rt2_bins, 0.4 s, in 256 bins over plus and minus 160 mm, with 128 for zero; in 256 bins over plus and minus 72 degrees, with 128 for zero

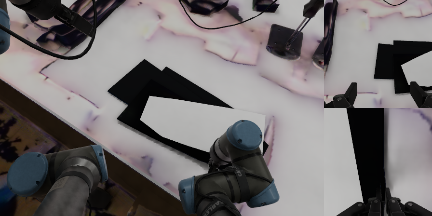R 364 -130 53, 0 0 -100, -99 -14 0, 9. L 369 370 427, 48 1 -88, 0 -100 -2, 88. Camera 102 -45 822, 41 22 -89, 53 -84 3

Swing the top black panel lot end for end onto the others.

0 124 130 128 128 128 125 254 128 128 128 128 128 128 0
